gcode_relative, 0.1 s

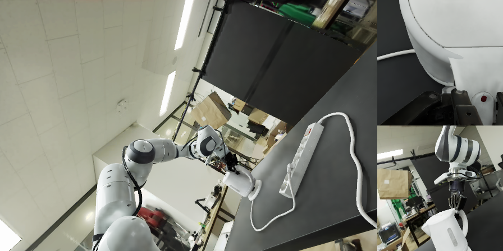R 692 335 158, 0 53 -85, 100 -2 -1, 19. Camera -46 -571 345, 68 71 17, 46 -23 -86

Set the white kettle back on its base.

G91 G1 X0.3 Y0.1 Z-1.7 A0.0 B0.0 C0.0 S0.0
